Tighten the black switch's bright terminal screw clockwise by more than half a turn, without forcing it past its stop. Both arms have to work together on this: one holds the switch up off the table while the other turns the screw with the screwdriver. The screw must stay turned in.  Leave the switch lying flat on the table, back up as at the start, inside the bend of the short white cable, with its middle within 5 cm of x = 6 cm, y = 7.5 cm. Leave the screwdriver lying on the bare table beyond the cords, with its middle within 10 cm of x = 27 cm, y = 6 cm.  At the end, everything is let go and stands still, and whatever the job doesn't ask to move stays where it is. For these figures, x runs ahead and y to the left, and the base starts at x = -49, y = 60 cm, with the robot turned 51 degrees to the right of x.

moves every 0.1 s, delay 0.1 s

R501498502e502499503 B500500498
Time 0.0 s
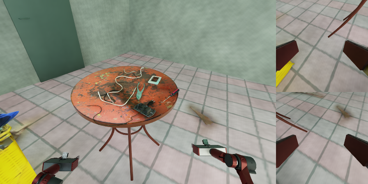C534 R603698385500568573600501500092e609658253 L390709370497568573600503501092e388660237 E500534

R503492505498498500500e505497509 L501497503
R509484511497496499500e512494520 L501497503
R514474516496494499500e519490528 L501498502
R518465519495493499500e524485536 L501498501
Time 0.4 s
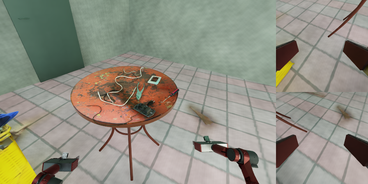C534 R606693388497571571600500504092e613656259 L390709370497568573600503501092e387660237 E500534

R521455520495491499500e529479540
R524445518495489499500e533473543
R525436513495488500500e535468544
R525429507495486500500e536462542
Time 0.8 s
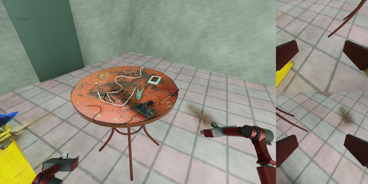C534 R617672396488576563598499519092e627645276 L390709370497568573600504501092e387660237 E500534

R525423500496485499500e536457539
R525419491497484499500e536454534
R524418482497483500500e535453529
R523421475498484500500e533453523
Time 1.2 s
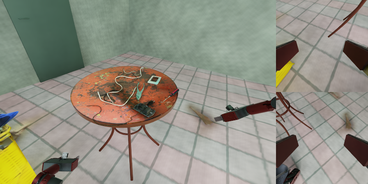C534 R628639394475580554591501542092e643627292 L390709370497568573600504501092e387660237 E500534

R521426470499484499500e529456516
R519434467500484499500e526459511
R517443467501486499500e522465506
R514455470501489499500e517472504
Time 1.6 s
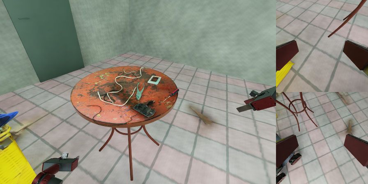C534 R637608381464581545578501562092e655609299 L390709370497568573600504501092e387660237 E500534

R509469477500492499500e512480502
R504483486500495500500e506489501
R500495494e501497500
R498500499
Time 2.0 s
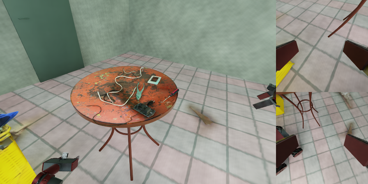C534 R641597373460581542572500569092e660600299 L390709370497568573600504501092e387660237 E500534

R498501499
R498501499
R498502499
R497502499
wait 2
L498496502e498500502
L492482508501498500500e493499508
L485463515502497499500e486497516
L480447519502496498500e481495523
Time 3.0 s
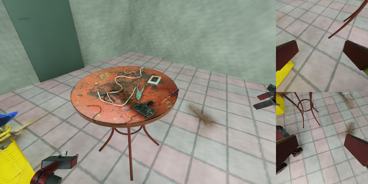C534 R641597372459582541572500570092e660601299 L388703373496568573600503503092e385660240 E500534

L479434519502496498500e476493529
L479423516503496498500e473490532
L481417510503497498500e470487534
L484417503502498498500e469484535
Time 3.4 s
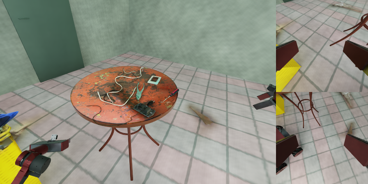C534 R641597372459582541572500570092e660601299 L379673380494565575600499509092e375656252 E500534

L486419496502499499500e469481535
L489424488e471480531
L491433483502501500500e473479528
L493443481502501501500e476480523
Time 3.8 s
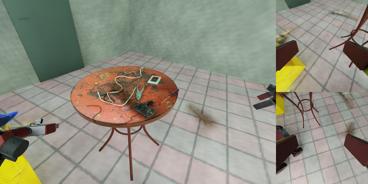C534 R641597372459582541572500570092e660601299 L374639376494564577599498510092e363648266 E500534

L494455481e481482519
L495468484501501502500e486486514
L497482490e492492507
L499494497e497497503
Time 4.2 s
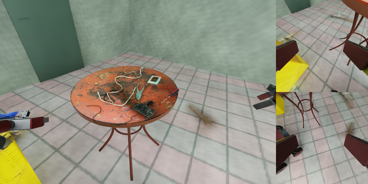C534 R641597372459582541572500570092e660601299 L372622369494562578600499509092e355642273 E500534

hold
hold
hold
hold
R500494500500500499460 L500494500497505502488
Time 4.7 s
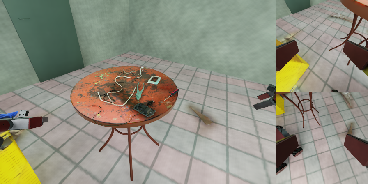C534 R641597372459582541572500570092e660600299 L371621369494562578600500508092e354640274 E500534

R500488500500500500460 L500488500495511504488
R500489501500500500474 L499489500496509504500
R500489501500500500485 L500489500496509503500
R500487500500500500495 L500487500495512504500
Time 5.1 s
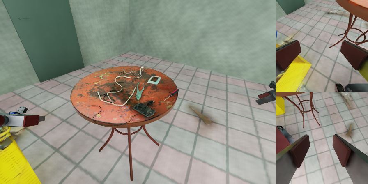C534 R641593372460582541571500570044e659598302 L372617368501567574600504495081e347634278 E500534

R500490500 L499489500496509503500
R497490501 L499489500496509503500
R498487501 L500487500495511504500
R500488500 L500487499496508503500
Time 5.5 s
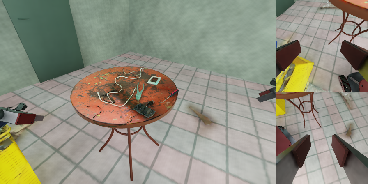C534 R641589372459582541571500570041e651596308 L372614368509572568597508479081e341626281 E500534

R500488500 L500487499496509503500
R500487500 L500487500495512504500
R500488500 L500487500496509503500
R500488500 L500488500496509503500
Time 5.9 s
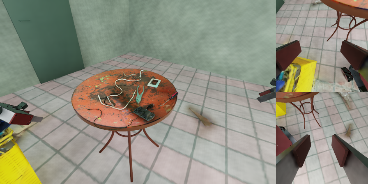C533 R646589379459582541571500571041e657596316 L377614372514577562593511465081e342619287 E500534

R500487500e504486497 L500487500495512505500
R500488500e504488497 L499487500496509504500
R500488500 L499487500496508503500
R500486500 L500486499495511504500e497473508
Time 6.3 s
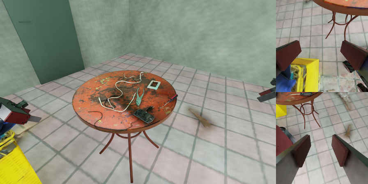C533 R639585375459582540570500572041e650592311 L370610364517582554586514452081e333609280 E500534

R500488500 L500487499495509503500
R500488500 L501488500495509503500
R500487500 L500487500495512504500
R500488500 L500487500496509503500
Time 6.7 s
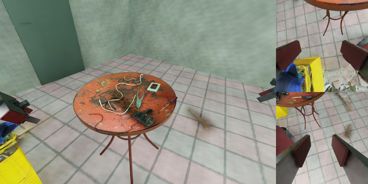C533 R644586375459582541571500571041e655593312 L376611368522587544576513436081e336605289 E500534

R500488501 L500487500496509503500
R500487501e504486496 L500486499495511504500
R500488500e506488496 L500487499496508503500
R501488499 L500487500496509503500
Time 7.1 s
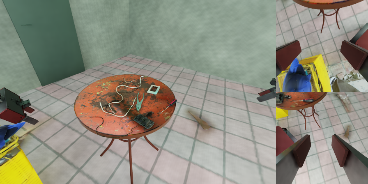C534 R640589373459582541571500571041e650596310 L371614366523591535565512425081e330602291 E500534

R500487500 L500487500495512504500
R500488500 L500487500496509503500
R500488500 L500487500496509503500
R500486501 L500486500495512504500
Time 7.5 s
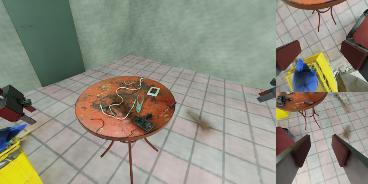C533 R641583371460582541572500570041e651589307 L372607368523594524550510414081e331590298 E500534

R500488500 L500487500496509503500
R500488500 L500487499496508503500
R500487500 L500486499495511504500
R500488500 L500487500495509503500
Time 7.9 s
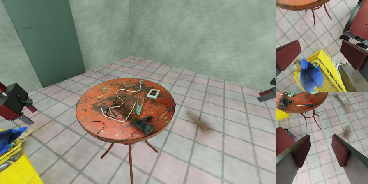C533 R639590373460582541571500570041e649597310 L370615367521597514537506407081e331593301 E500534

R500488500 L500488500495509503500
R500487500 L500486500495512504500
R500488500 L501487500496509503500
R500494500 L501494500499503501500
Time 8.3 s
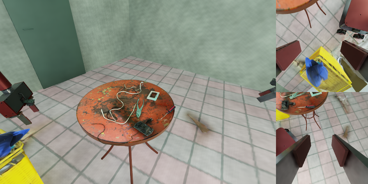C534 R642590371460582541572500570041e651597308 L372614367517598504521500402081e335588306 E500534

hold
Re505499497
Re506499496
Re506499496
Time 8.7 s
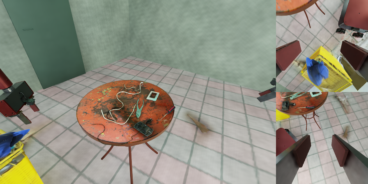C534 R642590371460582541572500570041e650597310 L373614366517599503520499402081e336587306 E500534

B502496505
B505492510
B507488513
B509485516
B510484517
B510483517
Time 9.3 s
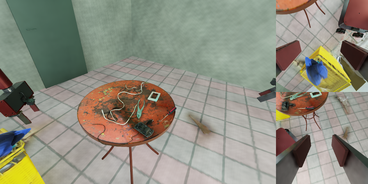C533 R641589374460582541571500570041e649596311 L372613367517599503520499402081e335586307 E500534

B510483517
B510483517
B510483518
B510483518
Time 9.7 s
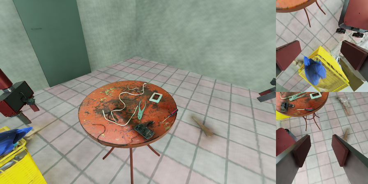C534 R645590370460582541571500570041e653597308 L376614362517599503520499402081e339587302 E500534

B510484518
B510484518
B510484518
B510483518
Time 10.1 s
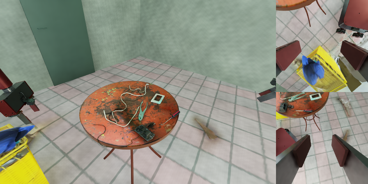C533 R644591375460582541571500570041e652598313 L375615369517599503520499402081e338588309 E500534

B510483517
B510483517
B510483517
B510484518
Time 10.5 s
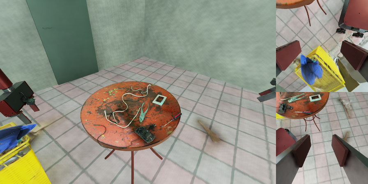C533 R642590374460582541571500570041e650597312 L373615368517599503520499402081e336588308 E500534

B510484518
B510484518
B509483518
B509483518
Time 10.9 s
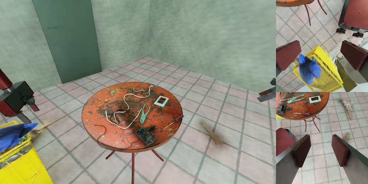C533 R641591375460582541571500570041e649598312 L371616369517599503520499402081e335589309 E500534

B509483518
B510483518
B510484517
B510484517
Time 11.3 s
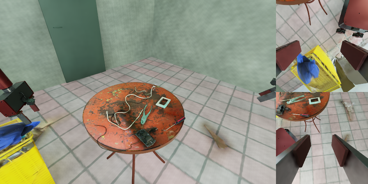C533 R641589374459582541571500570041e650596312 L372613366517599503521499402081e336586306 E500534

B510484518
B510483518
B510483518
B510483518
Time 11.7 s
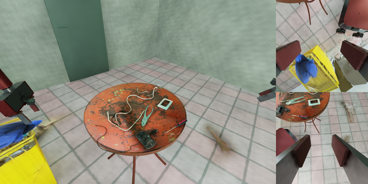C533 R641582379459582540570500571041e650589317 L372606369517599503522499402081e336579309 E500534

B510483517
B510483518
B510483518
B510483517
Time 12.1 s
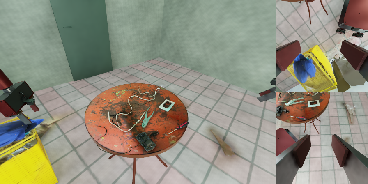C533 R642590375459582541571500571041e651597313 L373614367517599503521499402081e337587307 E500534

B510484518
B510484518
B509484518
B509483518
